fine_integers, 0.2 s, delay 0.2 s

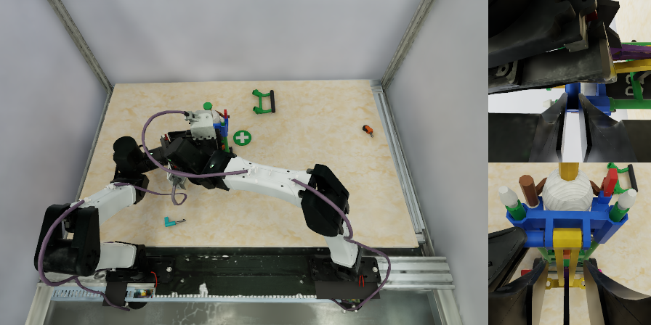R 327 90 208, 93 1 -37, 2 -100 2, 39. L 337 133 234, 36 -93 0, 1 0 -100, 13. Camera -158 -46 946, 49 4 -87, 1 -100 -4
32720,9016,20823,25967,432,17579,3950,33748,13314,23416,-3652,20141,-20098,1327

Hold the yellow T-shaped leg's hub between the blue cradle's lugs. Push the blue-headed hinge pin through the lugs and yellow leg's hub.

32288,9282,22230,25996,148,17850,3978,33749,13248,23411,-3687,20143,-20091,42
